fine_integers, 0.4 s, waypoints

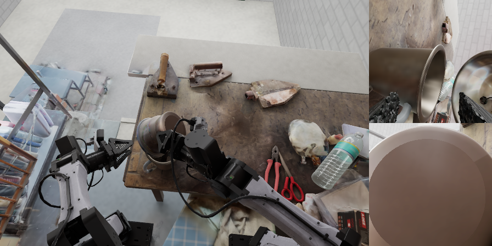R 257 91 287, 58 64 -50, 13 -68 -72, 93. L 258 244 181, 63 -68 -37, 25 -27 93, 55. Camera -24 36 894, 49 3 -87, 10 -99 2
25722,9069,28672,-21903,1631,-7777,9329,25820,24410,18107,18488,7226,4835,5463

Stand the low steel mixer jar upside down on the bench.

26062,8246,28004,-22546,2010,-8043,7358,25211,23945,18003,18214,7537,4258,5411
